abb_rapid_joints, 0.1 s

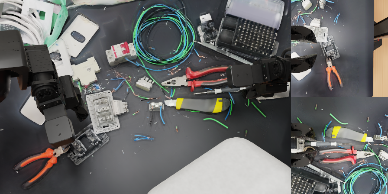R joints -61 -77 85 -138 -30 59 27, 319 -258 51, 16 19 -97, 97 -19 12, 25. L joints -104 46 -121 -97 0 -42 -69, 348 185 132, -26 0 -97, 0 100 0, 29. Camera 161 61 1077, 19 -6 -98, -31 -95 0
T_ROB_R: MoveAbsJ [-60.6,-77.5,84.9,-138.1,-29.7,58.6,27.1], vmax, fine, tool0;
T_ROB_R: g_MoveTo 24.7;
T_ROB_L: MoveAbsJ [-103.5,45.8,-121.2,-96.9,-0.1,-41.6,-69.2], vmax, fine, tool0;
T_ROB_L: g_MoveTo 28.5;

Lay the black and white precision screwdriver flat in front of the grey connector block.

T_ROB_R: MoveAbsJ [-59.0,-76.4,84.8,-140.9,-31.4,62.4,20.7], vmax, fine, tool0;
T_ROB_R: g_MoveTo 24.5;
T_ROB_L: g_MoveTo 29.0;
